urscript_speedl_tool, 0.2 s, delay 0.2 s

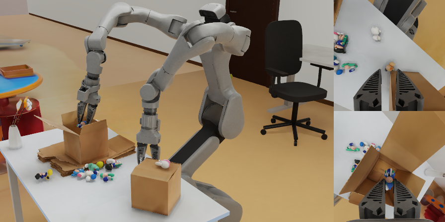R -401 705 1758, -25 97 4, -93 -25 26, 30. L -82 813 1511, -5 99 -16, 96 0 -29, 56. Base. Camera 897, 0 34 94, 100 0 0

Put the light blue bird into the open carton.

speedl(in_tool([0.010, 0.003, 0.184, -0.01, 0.01, 0.00]), a=5) # right
rq_move(204) # right
speedl(in_tool([-0.004, -0.001, 0.000, 0.00, 0.00, 0.00]), a=5) # left
rq_move(132) # left
set_base([0.000, 0.000, 0.00])
